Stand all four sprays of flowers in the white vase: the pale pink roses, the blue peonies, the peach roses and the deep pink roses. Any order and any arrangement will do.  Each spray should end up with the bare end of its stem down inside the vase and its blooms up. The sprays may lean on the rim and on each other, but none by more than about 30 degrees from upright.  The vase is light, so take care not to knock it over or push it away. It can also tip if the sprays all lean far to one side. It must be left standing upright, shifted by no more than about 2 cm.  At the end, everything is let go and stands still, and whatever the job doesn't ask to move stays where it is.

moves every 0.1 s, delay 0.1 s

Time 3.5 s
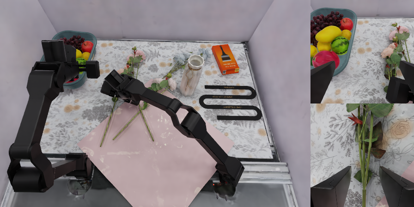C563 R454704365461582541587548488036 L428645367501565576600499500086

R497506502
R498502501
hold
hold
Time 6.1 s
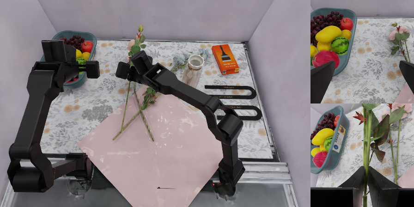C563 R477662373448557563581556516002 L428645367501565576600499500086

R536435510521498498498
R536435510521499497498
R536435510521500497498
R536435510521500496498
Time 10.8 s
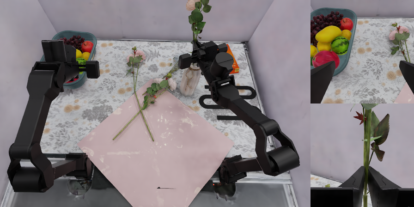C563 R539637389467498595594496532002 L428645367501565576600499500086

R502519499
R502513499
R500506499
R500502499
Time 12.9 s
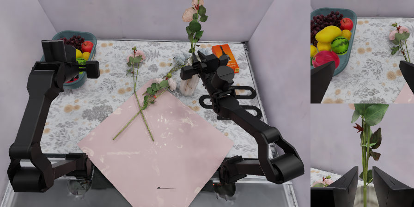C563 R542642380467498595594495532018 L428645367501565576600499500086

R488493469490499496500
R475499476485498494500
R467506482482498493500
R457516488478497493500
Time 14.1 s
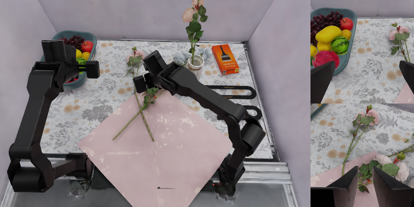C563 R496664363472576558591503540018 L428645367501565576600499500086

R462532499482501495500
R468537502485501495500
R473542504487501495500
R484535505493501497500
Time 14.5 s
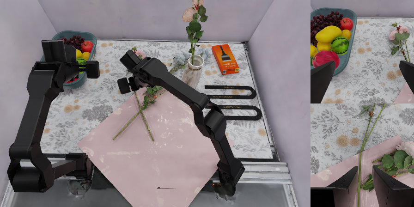C563 R480681363479591536592506538018 L428645367501565576600499500086

R494526506497501498500
R498513503
R499503502
hold
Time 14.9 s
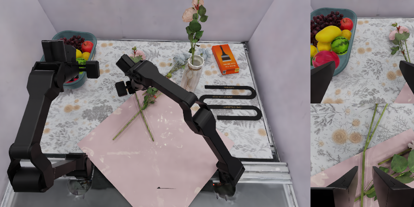C563 R479688365481592533593506537018 L428645367501565576600499500086

hold
hold
hold
R498508502500500499512
R496517504499500499512
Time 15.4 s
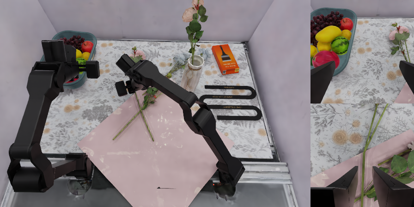C563 R479688365481592533593506537024 L428645367501565576600499500086

R495527506499500499506
R494532508
R495529508
R496525506
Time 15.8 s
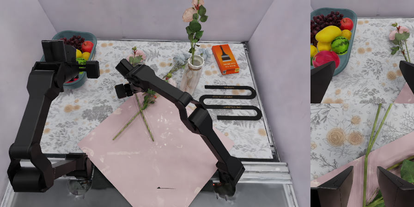C563 R477700367482593532593505537030 L428645367501565576600499500086

R498517504
R498513504
R499507502
R499503500
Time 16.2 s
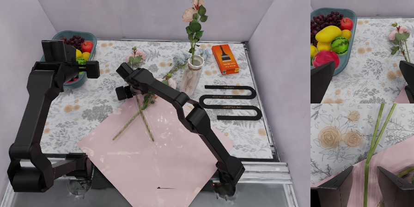C563 R476705369482593532593505536030 L428645367501565576600499500086

R500500500
hold
R500500500500500499469
R500500500500500499469
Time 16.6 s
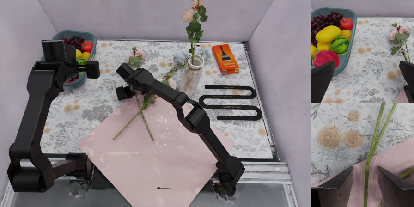C563 R476706369482593532593505536023 L428645367501565576600499500086

R501500500500500500484
hold
hold
hold
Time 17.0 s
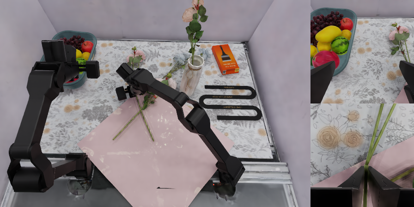C563 R476706369482593533593505536003 L428645367501565576600499500086

R499492500
R500484499
R501469500503499502497
R501458500505499505497
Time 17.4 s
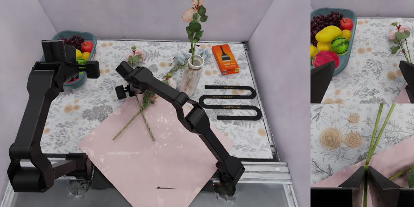C563 R476700369482593533593505537003 L428645367501565576600499500086

R509445501510500506497
R519438502513501505497
R526436503516501504497
R529437504517501504497
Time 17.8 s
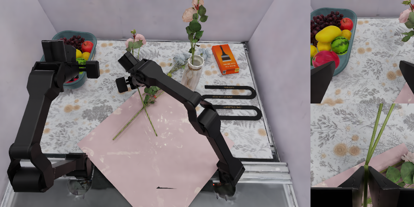C563 R480680369476586545592506538003 L428645367501565576600499500086

R532439504518502504497
R533439503518503504497
R534439502518503504497
R535439503519502504497
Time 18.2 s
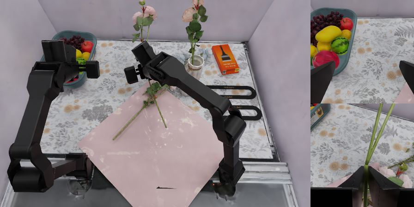C563 R494652371473569568593500536003 L428645367501565576600499500086

R535440503519502505497
R535440503519502505497
R535440501519503505497
R537440502519503505497
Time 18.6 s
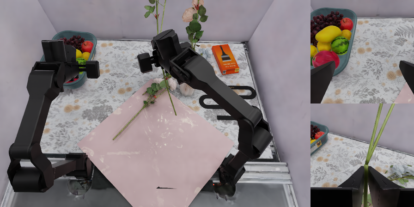C563 R507627373472546584594497534003 L428645367501565576600499500086

R539442503518505506497
R541444503518506507497
R542446503518506508497
R543445502518507508497
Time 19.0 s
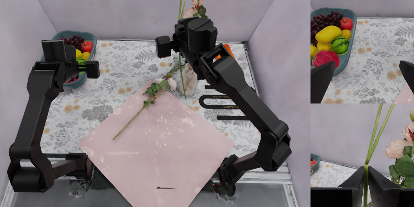C563 R523604374475521595597498526003 L428645367501565576600499500086

R544446502518507508497
R544446502518507509497
R541451502516507509497
R536456501515505508497
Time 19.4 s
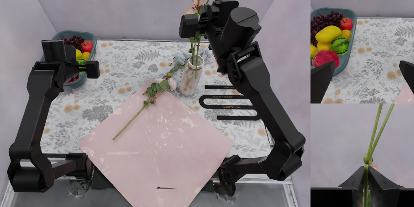C563 R541583376485495599599504515003 L428645367501565576600499500086

R526469500511503506497
R516480500507502504497
R506491500503501502497
R502497500
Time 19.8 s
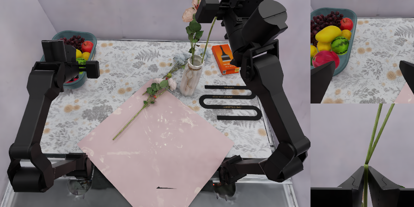C563 R548573376488483598599508513003 L428645367501565576600499500086

hold
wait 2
R504502504502501501497
R507503509504502502497
R511510515507503504497
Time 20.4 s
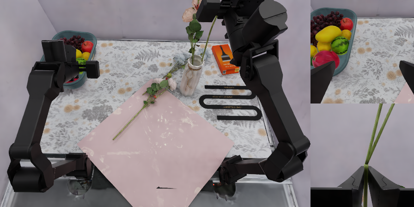C563 R549574377490481598599509512003 L428645367501565576600499500086

R513517519509504506497
R508524512507503504497
R501526503503501502497
R497527499
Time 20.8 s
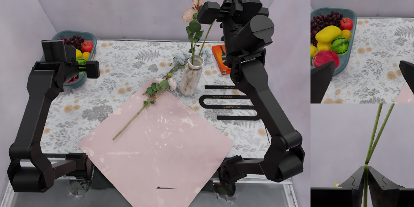C563 R553583383495472596599514509003 L428645367501565576600499500086

R498527498
R499527499
R501527500
R501528500499500501497
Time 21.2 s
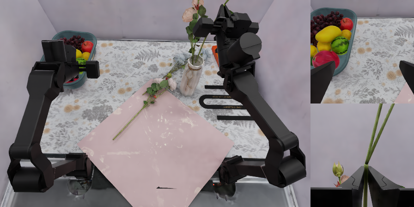C563 R552594383495472596599514509003 L428645367501565576600499500086

R503530500
R503534500500500502497
R502538500500500503497
R501540500
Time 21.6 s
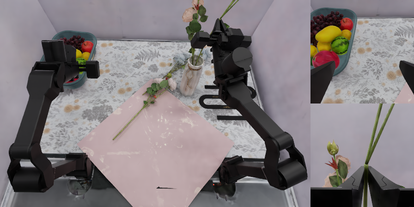C563 R553607383496472596598516509003 L428645367501565576600499500086

R500541501499500502497
R500541501499500503497
R500540500
R498539499500500502497
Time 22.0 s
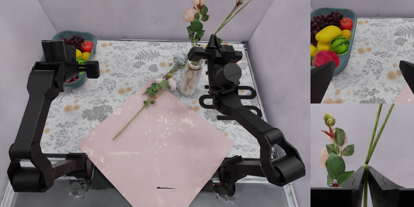C563 R553624383497473596598520509003 L428645367501565576600499500086

R497538499500499502497
R497531500
R498525500
R498517499
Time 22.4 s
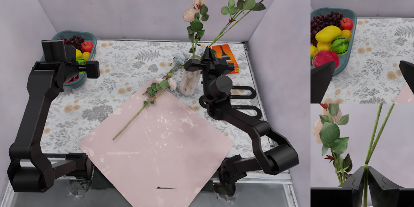C563 R552636383497473596597522509003 L428645367501565576600499500086

R499513499
R500506500
hold
hold
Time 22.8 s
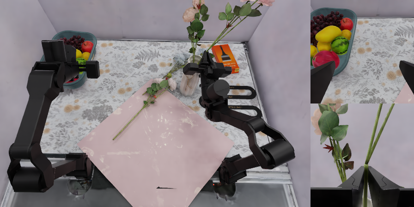C563 R552640382496473596597522510003 L428645367501565576600499500086

hold
R504501500500501501528
R508502500500500501528
R506502499500500500523
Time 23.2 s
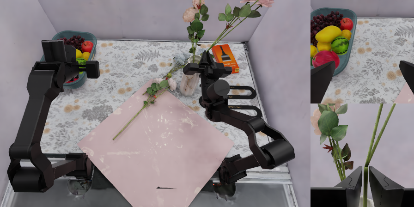C563 R553640382497473596597522509029 L428645367501565576600499500086

R503501500
hold
hold
hold
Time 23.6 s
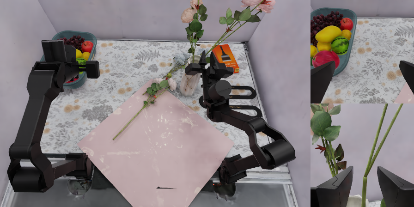C563 R554641382497473596597522509032 L428645367501565576600499500086

hold
hold
R500500492
R501500484
R502501472499500500500
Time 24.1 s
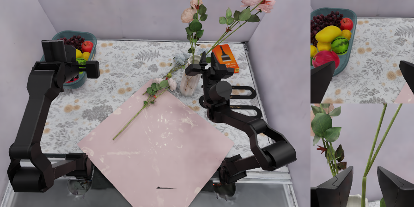C563 R554640380497473596597522509032 L428645367501565576600499500086

R501502463
R495506465493496503500
R488509471487492505500
R483510479483490507500
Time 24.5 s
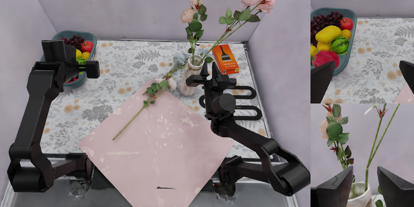C563 R552641366493481598596526512032 L428645367501565576600499500086

R482511485482491507500
R480511489482492508500
R478512491480492508500
R475513493478494509500
